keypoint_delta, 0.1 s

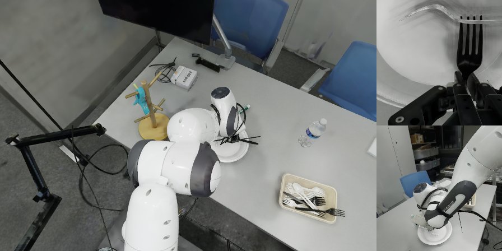R 224 1043 531, 32 95 -7, 37 -6 93, 13. Camera 1068, 0 87 50, 100 0 0

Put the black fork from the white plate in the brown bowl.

R507493497505498513496500489
